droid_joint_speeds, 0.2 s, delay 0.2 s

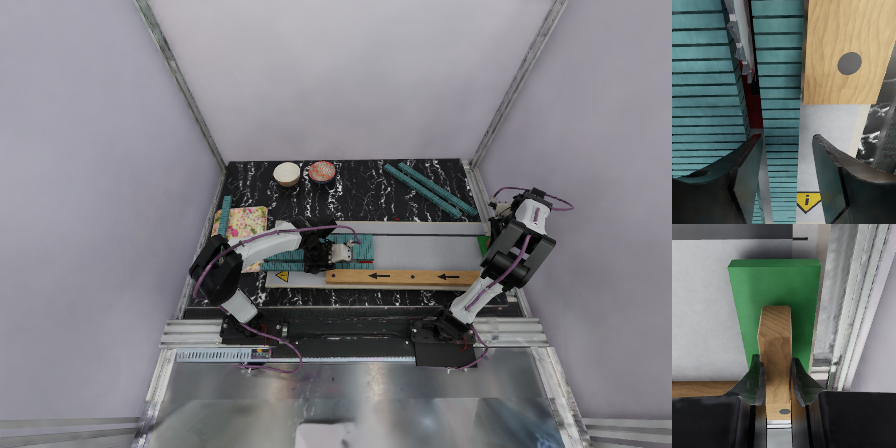R joints -37 104 79 -58 -6 -37, 265 -507 92, 17 0 -99, 1 -100 0, 20. L joints -45 89 59 -49 10 43, 196 103 74, 1 -27 -96, -100 -2 -1, 42. Camera -219 7 979, 54 3 -84, 3 -100 -2

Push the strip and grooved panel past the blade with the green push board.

[0.00, 0.00, 0.00, 0.00, 0.00, 0.00, 0.97, 0.00, 0.00, 0.00, 0.01, 0.00, 0.00, 0.59]
